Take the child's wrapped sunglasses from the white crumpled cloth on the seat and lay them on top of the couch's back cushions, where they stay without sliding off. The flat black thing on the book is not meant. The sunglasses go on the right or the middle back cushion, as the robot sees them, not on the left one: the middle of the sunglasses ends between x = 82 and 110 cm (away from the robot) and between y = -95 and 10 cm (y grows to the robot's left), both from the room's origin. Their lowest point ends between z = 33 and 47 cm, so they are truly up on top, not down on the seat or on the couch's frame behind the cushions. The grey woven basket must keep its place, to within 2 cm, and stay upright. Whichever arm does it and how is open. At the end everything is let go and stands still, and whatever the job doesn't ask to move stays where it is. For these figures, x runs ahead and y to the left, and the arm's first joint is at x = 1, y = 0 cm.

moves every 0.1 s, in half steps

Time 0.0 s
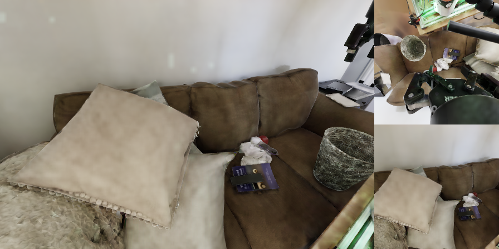C535 R640530389512599503404512475088e677467276

R504522517500498500500
R507544531501494503500
R512578557501488503500
R517604576500482504500
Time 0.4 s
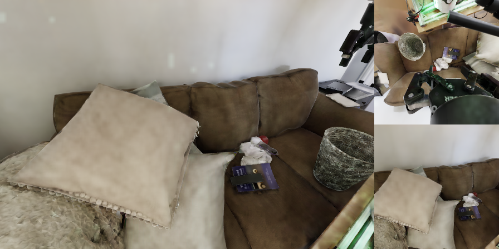C535 R640535391510599504404511473088e677467277

R523628593502476505500
R525644603502470505500
R526654606502466505494
R524656607502462505494
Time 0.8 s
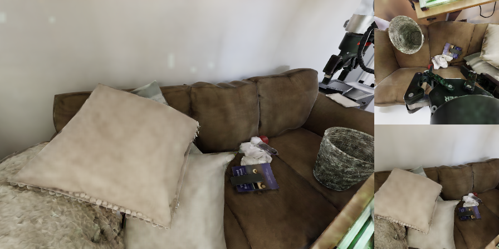C535 R643557406505600506409507460084e674462290

R519658607503460508494
R517658606503456508500
R514662605503456510500
R512664604503456510500
